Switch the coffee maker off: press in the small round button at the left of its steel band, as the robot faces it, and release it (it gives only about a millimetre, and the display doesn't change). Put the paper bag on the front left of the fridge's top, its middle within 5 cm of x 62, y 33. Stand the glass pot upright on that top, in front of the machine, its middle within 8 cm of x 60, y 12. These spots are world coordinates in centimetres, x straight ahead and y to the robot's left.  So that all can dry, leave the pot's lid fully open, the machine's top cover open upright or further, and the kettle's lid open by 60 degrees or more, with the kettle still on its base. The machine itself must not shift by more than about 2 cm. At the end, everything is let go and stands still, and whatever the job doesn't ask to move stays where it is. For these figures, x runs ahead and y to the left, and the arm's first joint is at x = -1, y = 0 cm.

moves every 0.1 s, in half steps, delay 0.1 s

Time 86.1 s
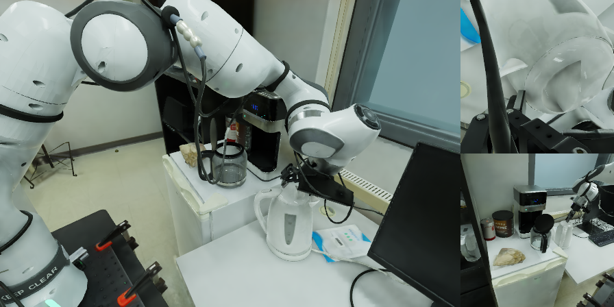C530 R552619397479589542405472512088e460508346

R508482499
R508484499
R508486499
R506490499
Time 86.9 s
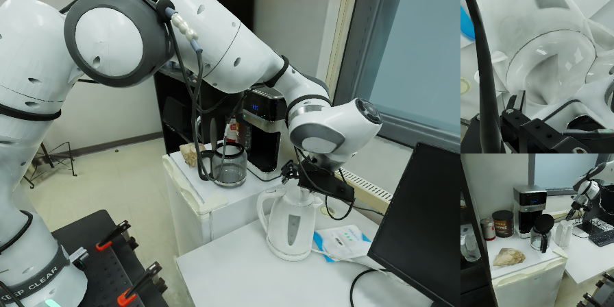C530 R552616397479588542405472512088e460507346

R506504499
R508504499
R508502501
R508502501
R508502501
R508502501
R506502501
R506504501
R504504500
R504504500
R504504502
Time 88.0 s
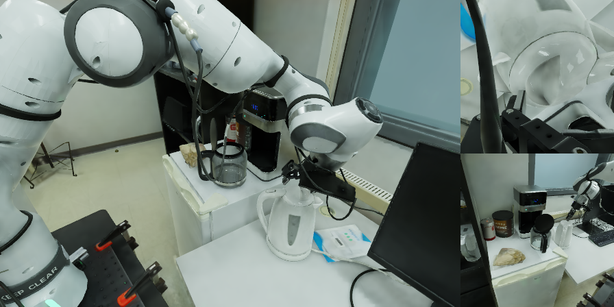C530 R553616397480589541405473513088e460507346

R502504502
hold
hold
hold
hold
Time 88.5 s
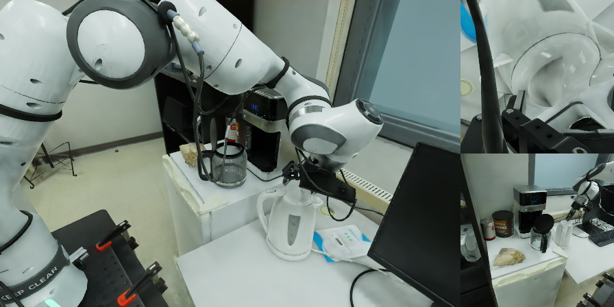C530 R553617397480589541405473513088e460507346

hold
R508492499
R518486498
R529492493
R531498491
R523504492
R515512496
